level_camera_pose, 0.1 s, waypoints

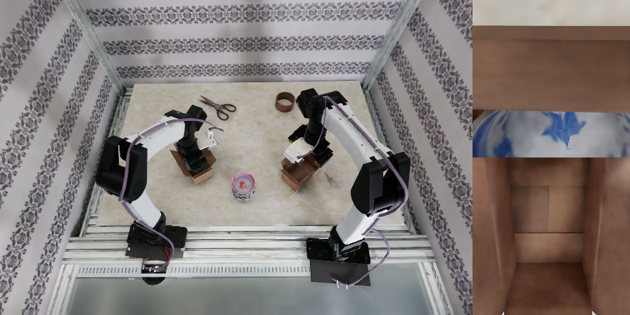R 221 763 454, 0 100 -1, -65 1 76, 84. L -179 851 485, 0 100 4, 54 4 -84, 79. Camera 925, -2 87 50, 100 2 0
R555691364500600499435501576084 L455713371500600504554504416079

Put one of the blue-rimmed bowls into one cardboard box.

R555691363501600499435501576085 L455717369499600500555500416067
